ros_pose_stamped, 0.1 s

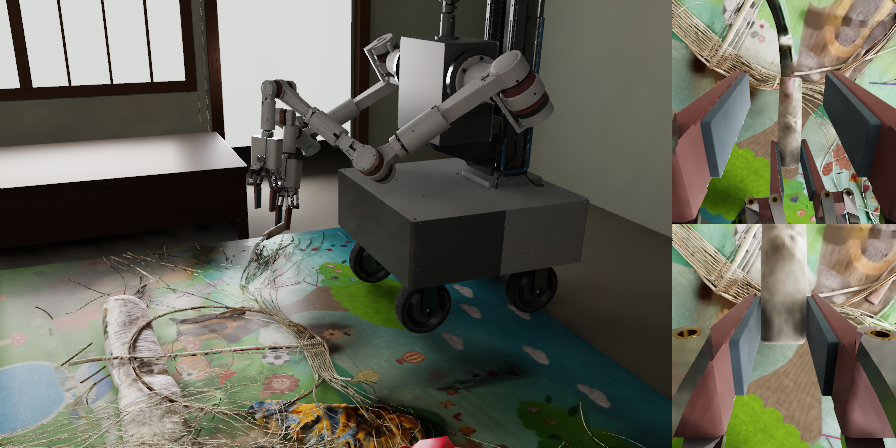R 485 -41 309, 19 31 -93, 60 -79 -14, 24. L 548 16 393, 9 7 -99, 62 -78 0, 42. Camera 941 1682 960, -32 -88 -34, -94 34 0
right_pose: {position: {x: 0.4851, y: -0.0411, z: 0.3088}, orientation: {x: -0.934, y: -0.303, z: -0.144, w: 0.121}}
right_gripper: {position: 0.0241}
left_pose: {position: {x: 0.5484, y: 0.0156, z: 0.3928}, orientation: {x: -0.943, y: -0.328, z: -0.054, w: 0.020}}
left_gripper: {position: 0.0421}

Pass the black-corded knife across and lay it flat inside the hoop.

right_gripper: {position: 0.0004}
left_pose: {position: {x: 0.5447, y: 0.0042, z: 0.3295}, orientation: {x: -0.942, y: -0.330, z: -0.055, w: 0.018}}
left_gripper: {position: 0.0416}
